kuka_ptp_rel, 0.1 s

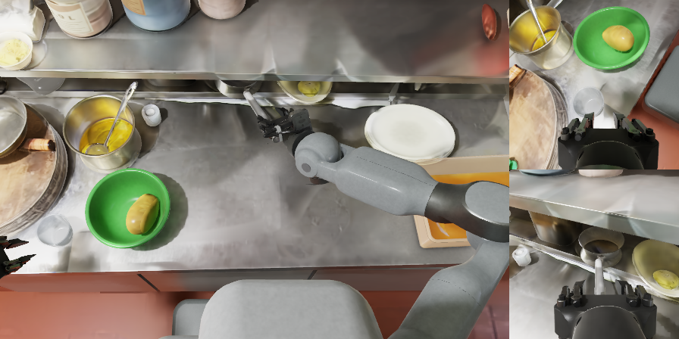R joints 25 49 -78 94 105 -13 29, 676 -56 170, 71 33 -62, 42 -91 0, 54. L joints 113 -31 -89 -104 -5 16 75, 306 520 164, 39 -26 -88, -81 -56 -19, 36. Camera 46 -5 1233, 40 -1 -92, -1 -100 1

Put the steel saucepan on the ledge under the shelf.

END
